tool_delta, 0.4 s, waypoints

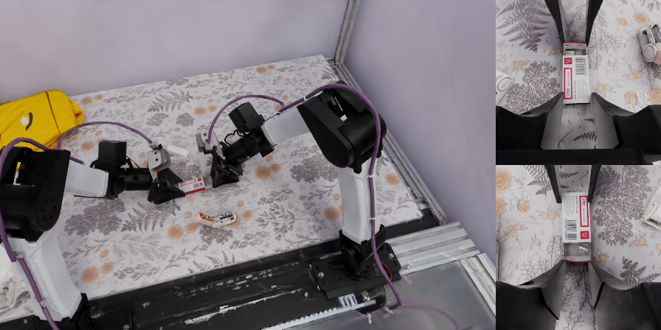R -93 772 509, -80 55 -23, -27 0 96, 32. L -182 770 482, 90 36 25, 27 0 -96, 37. Camera 795, 0 81 58, 100 0 0

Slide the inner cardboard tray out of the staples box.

R486494480500500501497 L499503500499500498497
